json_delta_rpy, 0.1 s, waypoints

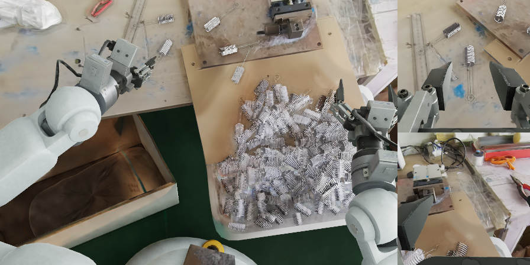R 533 -214 173, 95 13 -27, 14 -99 0, 98. L 508 261 94, 75 -19 -63, -24 -97 1, 44. Camera 109 30 1090, 25 6 -97, 25 -97 0

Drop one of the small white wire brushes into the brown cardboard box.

{"left": {"position": {"x": 14.9, "y": -4.9, "z": -28.4}, "rotation": {"roll": 0.8, "pitch": 1.0, "yaw": 0.2}, "grip": 0.44}}
